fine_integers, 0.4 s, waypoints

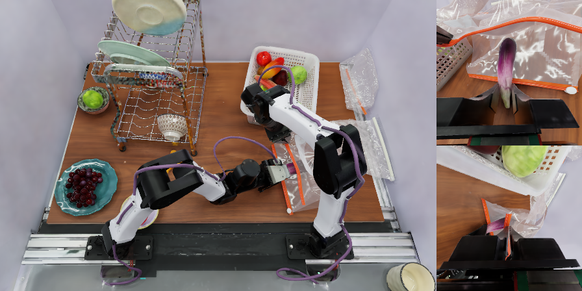R 322 -221 121, 27 -47 -84, 15 -84 52, 2. L 240 -195 27, 39 -86 -31, -91 -33 -25, 26. Camera -171 13 954, 49 -1 -87, 0 -100 1
32151,-22120,12136,25773,3004,2953,215,23977,-19464,2687,16827,-14270,14418,2607

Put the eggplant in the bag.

32107,-22286,12397,25662,3035,2944,0,23914,-19327,2351,16844,-14322,14262,0
